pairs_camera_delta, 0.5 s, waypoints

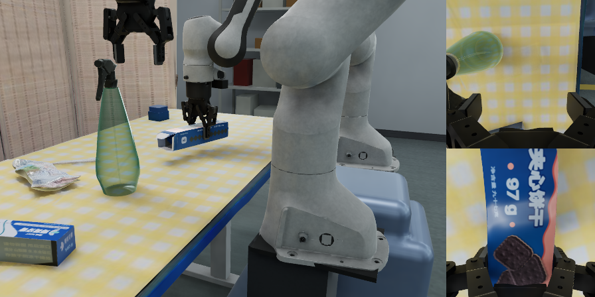R -72 -49 1165, 0 96 28, 72 20 -67, 52. L -166 -172 756, -1 96 28, 91 12 -40, 85. Camera 355, 0 -96 -28

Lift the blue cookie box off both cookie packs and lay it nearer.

R: position x=-130 y=-22 z=+53 rotation rx=+5.3 ry=+30.6 rz=-0.6 grip=+1
